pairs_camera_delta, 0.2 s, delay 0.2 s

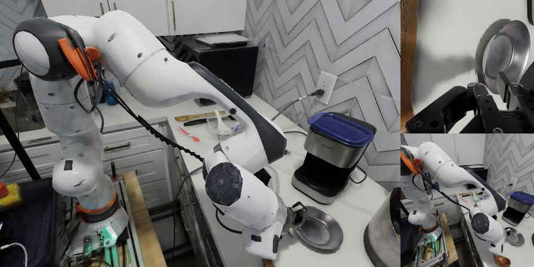R 247 256 540, 62 51 60, 72 -68 -16, 21. Camera 582, -2 -82 -57

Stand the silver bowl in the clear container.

position x=+8 y=+6 z=+9 rotation rx=+0.2 ry=+0.1 rz=+0.0 grip=-1
